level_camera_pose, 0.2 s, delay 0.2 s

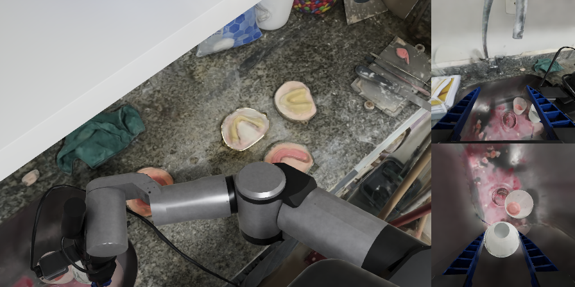R -275 984 133, -35 92 -19, -47 0 88, 69. L -401 779 30, -44 25 86, 89 -1 46, 102. Camera 1093, 0 92 40, 100 0 0
R431746283465592481453500588069 L400695258456525586589499546102

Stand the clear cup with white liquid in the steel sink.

R431752283465592482454500589052
